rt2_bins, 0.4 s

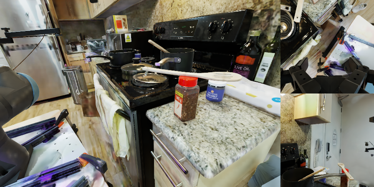R 322 3 296, 0 -1 -100, -66 -75 1, 85. Camera 275 -385 213, 38 82 -43, 89 -44 -6

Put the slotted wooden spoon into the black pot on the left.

0 163 126 106 119 120 113 27
